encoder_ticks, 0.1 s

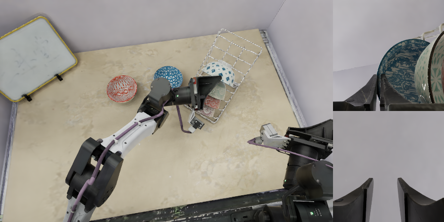R joints -10 29 15 8 25 -106, 233 -451 234, 81 -58 -10, 26 20 94, 31. L joints -41 144 106 46 54 105, 428 -215 202, -9 -99 8, 35 -11 -93, 3. Camera 143 -16 738, 36 -4 -93, -15 -99 -1
1929,2378,2223,2138,2331,846,31,1587,3689,3256,2572,2661,3241,3

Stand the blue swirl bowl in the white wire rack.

1929,2378,2223,2138,2331,846,32,1590,3695,3246,2582,2666,3231,0
